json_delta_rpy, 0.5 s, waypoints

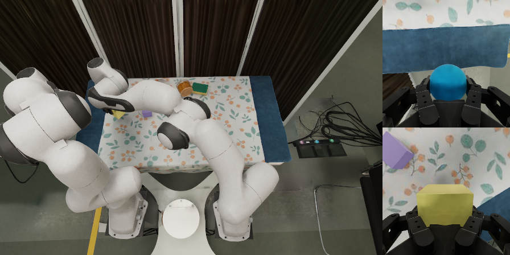R 477 363 112, -4 2 -100, -83 56 5, 67. L 383 575 162, -1 -1 -100, -100 1 1, 52. Camera -164 -49 1144, 46 1 -89, 2 -100 1

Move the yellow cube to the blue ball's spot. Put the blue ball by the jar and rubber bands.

{"right": {"position": {"x": 7.6, "y": 9.6, "z": -50.8}, "rotation": {"roll": -0.9, "pitch": -2.5, "yaw": -1.2}, "grip": 0.32}, "left": {"position": {"x": 2.9, "y": 1.2, "z": -1.1}, "rotation": {"roll": 0.3, "pitch": -0.2, "yaw": 0.0}, "grip": 0.14}}
